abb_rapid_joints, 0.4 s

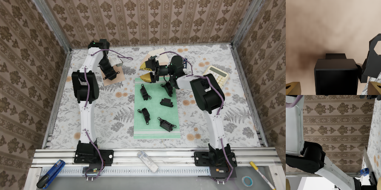R joints 25 131 80 62 -73 102, 402 58 179, -15 99 5, -4 5 -100, 77. L joints -3 141 130 -77 4 51, 487 270 42, 3 -7 -100, -81 -58 2, 59. Camera -146 -2 943, 47 6 -88, 3 -100 -5
T_ROB_R: MoveAbsJ [24.6,131.4,80.4,62.3,-73.2,102.2], vmax, fine, tool0;
T_ROB_R: g_MoveTo 77.3;
T_ROB_L: MoveAbsJ [-2.7,141.1,129.8,-77.0,4.3,51.2], vmax, fine, tool0;
T_ROB_L: g_MoveTo 58.9;

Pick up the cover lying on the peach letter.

T_ROB_R: g_MoveTo 78.2;
T_ROB_L: MoveAbsJ [-2.7,141.3,130.3,-77.1,4.4,51.2], vmax, fine, tool0;
T_ROB_L: g_MoveTo 59.5;
